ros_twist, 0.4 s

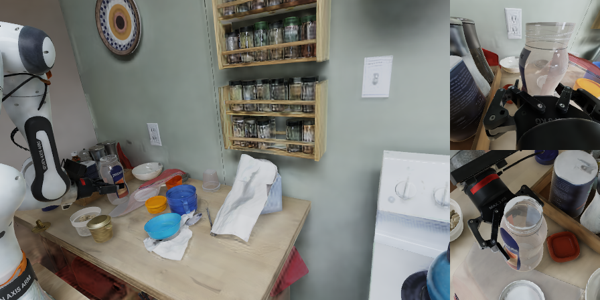R 479 249 78, 95 -17 -27, -18 -98 1, 87. Camera -97 -643 516, 80 50 -34, 50 -86 -10

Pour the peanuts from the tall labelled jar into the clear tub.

twist: {linear: {x: -0.032, y: 0.006, z: 0.011}, angular: {x: 0.00, y: 0.00, z: 0.00}}
gripper: {position: 0.087}
